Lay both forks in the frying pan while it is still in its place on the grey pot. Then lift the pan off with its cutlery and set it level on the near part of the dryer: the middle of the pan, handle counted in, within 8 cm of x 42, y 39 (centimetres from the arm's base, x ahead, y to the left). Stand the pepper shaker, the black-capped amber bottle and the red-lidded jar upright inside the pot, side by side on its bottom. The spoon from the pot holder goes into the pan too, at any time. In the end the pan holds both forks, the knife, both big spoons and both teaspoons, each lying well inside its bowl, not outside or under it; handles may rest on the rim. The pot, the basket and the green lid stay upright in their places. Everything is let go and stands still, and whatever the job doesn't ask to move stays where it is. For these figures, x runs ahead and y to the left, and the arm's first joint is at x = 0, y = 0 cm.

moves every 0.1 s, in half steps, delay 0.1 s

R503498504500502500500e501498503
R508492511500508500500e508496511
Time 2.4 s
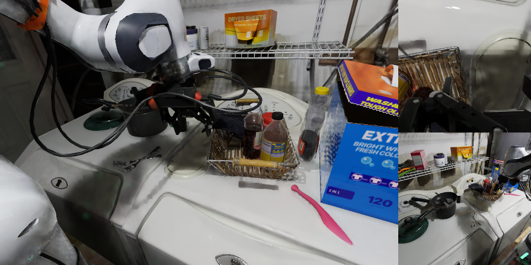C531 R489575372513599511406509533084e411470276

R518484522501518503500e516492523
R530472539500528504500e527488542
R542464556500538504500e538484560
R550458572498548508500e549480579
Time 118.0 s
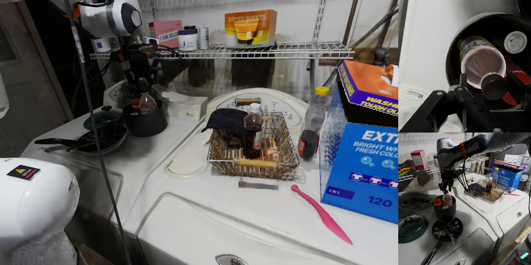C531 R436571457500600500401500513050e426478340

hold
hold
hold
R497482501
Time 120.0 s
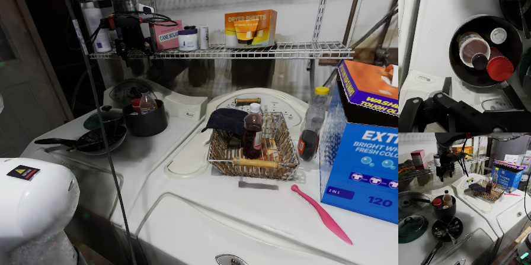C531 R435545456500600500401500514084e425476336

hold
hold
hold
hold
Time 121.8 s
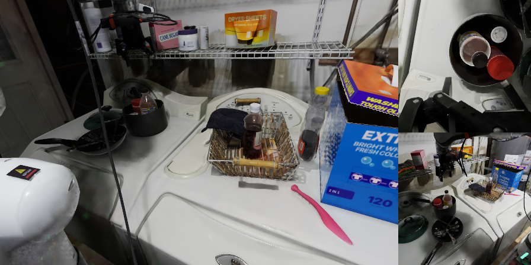C531 R435545457500600500401500514084e425477337

hold
hold
hold
hold
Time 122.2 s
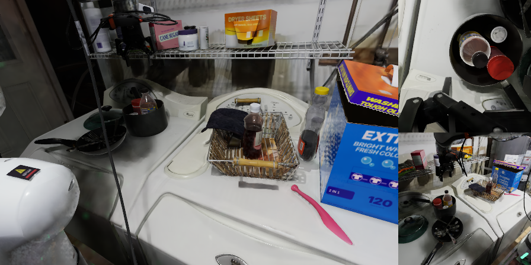C531 R435545457500600500401500514084e425477337

done
